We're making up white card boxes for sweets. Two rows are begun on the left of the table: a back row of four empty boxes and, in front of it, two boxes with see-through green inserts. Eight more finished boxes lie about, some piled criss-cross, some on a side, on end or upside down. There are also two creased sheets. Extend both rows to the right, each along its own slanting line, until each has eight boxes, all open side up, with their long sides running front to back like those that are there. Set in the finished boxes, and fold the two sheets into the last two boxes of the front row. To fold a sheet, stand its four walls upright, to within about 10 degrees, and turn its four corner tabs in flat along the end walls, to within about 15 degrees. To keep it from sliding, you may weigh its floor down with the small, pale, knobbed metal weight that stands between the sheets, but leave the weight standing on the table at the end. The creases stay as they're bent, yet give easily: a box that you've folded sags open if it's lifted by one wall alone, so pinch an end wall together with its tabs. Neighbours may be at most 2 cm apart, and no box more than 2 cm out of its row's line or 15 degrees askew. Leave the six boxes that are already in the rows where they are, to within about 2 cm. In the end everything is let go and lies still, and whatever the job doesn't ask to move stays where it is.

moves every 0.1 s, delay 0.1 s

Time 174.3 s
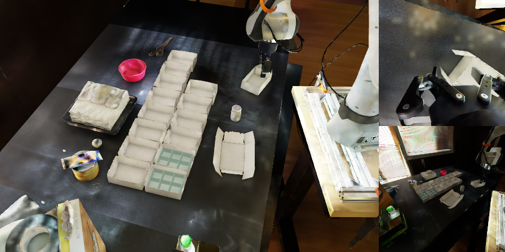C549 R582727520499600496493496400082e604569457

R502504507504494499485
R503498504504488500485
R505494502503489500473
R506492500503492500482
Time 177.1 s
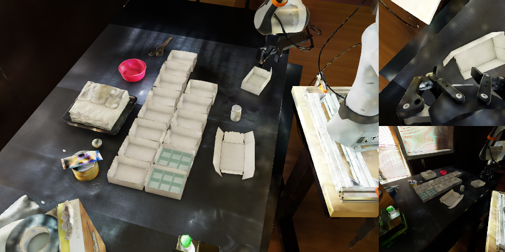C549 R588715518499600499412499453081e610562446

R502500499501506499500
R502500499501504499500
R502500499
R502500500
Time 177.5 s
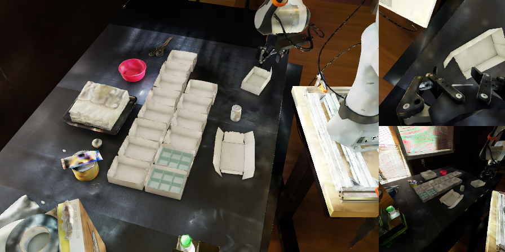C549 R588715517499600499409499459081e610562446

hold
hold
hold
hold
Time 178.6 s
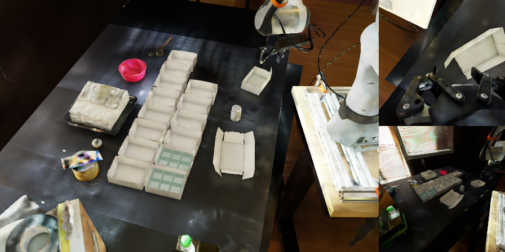C549 R588715517500600500408500461081e609562445

R497510501500495500500
R498527502500496500500
R498542504500497500500
R499543505
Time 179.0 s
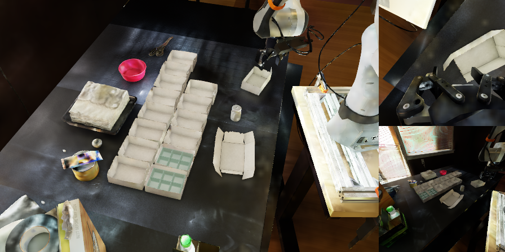C549 R588718516499600500409499459081e606564446

R501538507
R499525507
R496513507
R492503507500505502482
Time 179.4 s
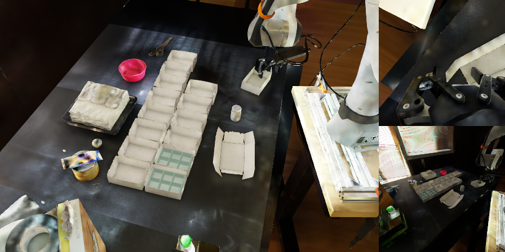C549 R589728516502600500409502458081e598570451

R489497506500511502482
R488495505500507502468
R488494503499501502478
R489495500498484501469
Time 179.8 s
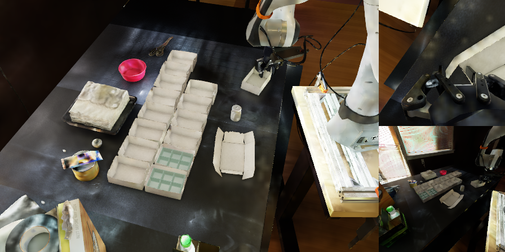C549 R588728518501600501407502464055e597571451

R490495498498471501478
R492495496498460501475
R492495495497454502485
R491495495497459502482
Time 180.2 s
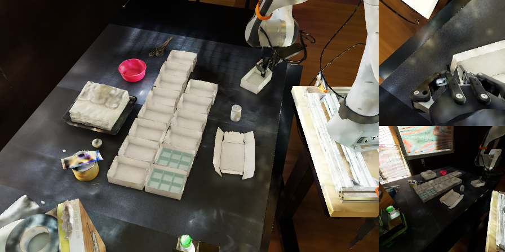C549 R586728518502600501419503441021e598571451

R491495496498466503490
R491494496499478503486
R491495496499487503494
R493495496499493502500
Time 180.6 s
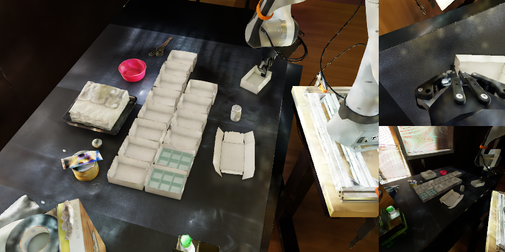C549 R585728517502600501440502420003e599570453

R495495497499495502500
R497495497499496502500
R497495498499496502500
R497495498499497502498
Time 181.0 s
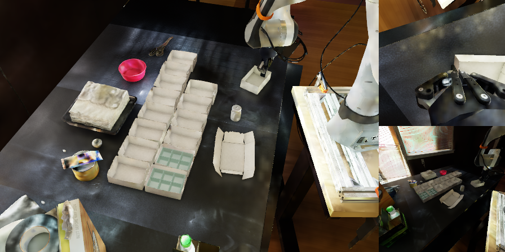C549 R584728517502600501442502418002e599570452

R497495498499497502498
R498496497499498502498
R499497498
R500498498
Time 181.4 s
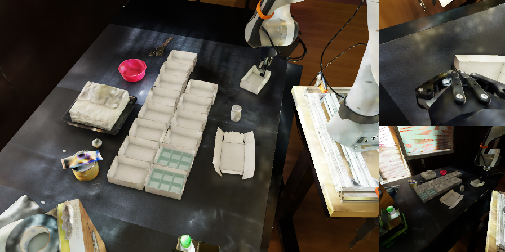C549 R583727517501600500444501417002e600569453

R501499498
hold
hold
hold
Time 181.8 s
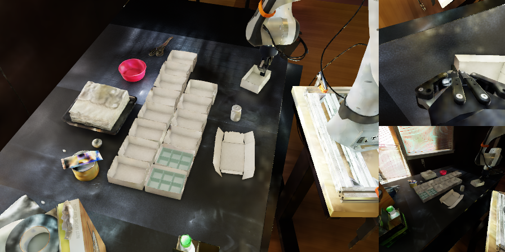C549 R583726516500600500445500417002e602568453

hold
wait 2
R500493501
R500485501
R499464500
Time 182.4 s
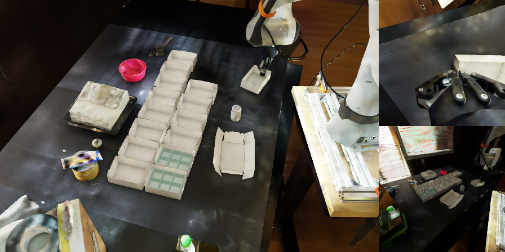C549 R583726517500600500445500416002e603568452

R496446497499503501498
R484445489498513502498
R472450481497522503498
R454469474497537503498
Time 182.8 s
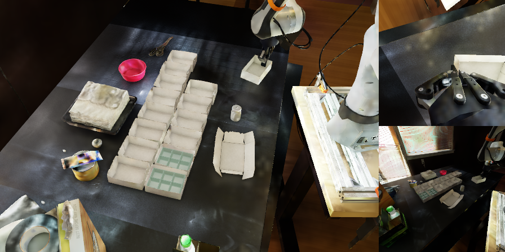C549 R582713519502600503442503419002e609562447

R441484473497548502498
R429494474498558500498
R420499478498565499498
R420501484499564497498
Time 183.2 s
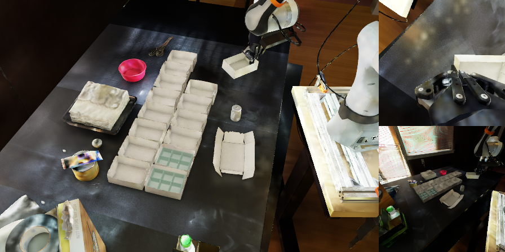C549 R565707510497600500411497454002e612560440

R423503489500562496498
R437505495501550495498
R450506498501540496498
R468517503501526497498e461528487
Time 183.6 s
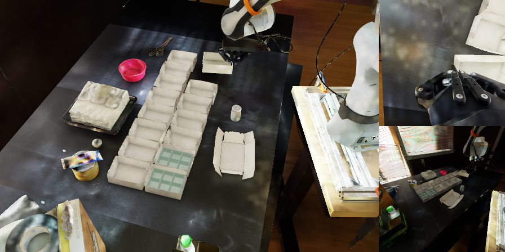C549 R544707503497600500401497510002e600566433

R481527504500516497498
R489539504499509498498
R491548504499506498498
R487543502500503499498
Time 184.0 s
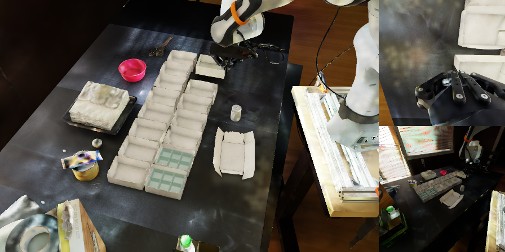C549 R539713503499600500403500526002e592572430

R483537500
R481526498
R480518497
R483511500
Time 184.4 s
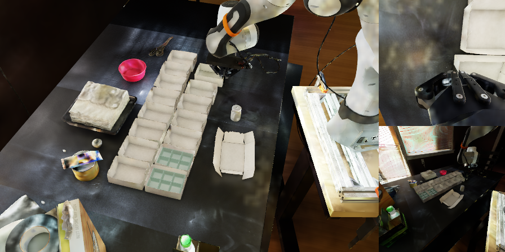C549 R538723501501600499404501527002e585577431

R487507502
R490505504
R491505503
R491505503
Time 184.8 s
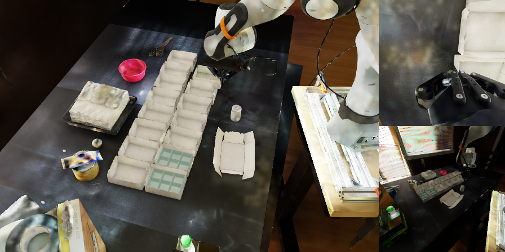C549 R536724501501600500404501527002e584579431

R491505503
R493505502
R496504502
R498503501
